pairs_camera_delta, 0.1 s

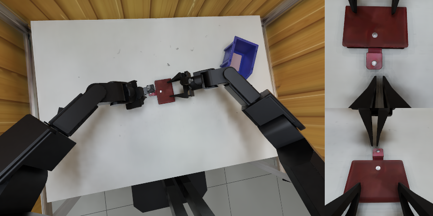R 38 -84 599, -90 17 40, -17 -98 2, 59. L -80 -52 593, 43 -4 90, 19 98 -5, 10. Camera 612, 14 -6 -99

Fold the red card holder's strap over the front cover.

R: position x=+1 y=+4 z=+12 rotation rx=-0.4 ry=+1.2 rz=-0.4 grip=+1 | L: position x=+2 y=-7 z=+2 rotation rx=+0.5 ry=-0.4 rz=+0.2 grip=-1
